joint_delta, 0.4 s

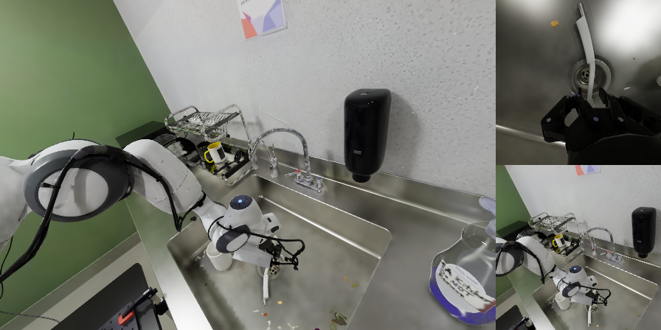R joints 1 59 -3 -108 10 171 -35, 586 -26 -143, 7 0 -100, -39 92 -3, 46. Camera 384 -414 568, 46 72 -52, 71 -65 -28

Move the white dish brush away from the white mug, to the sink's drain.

R517336482387494446506541
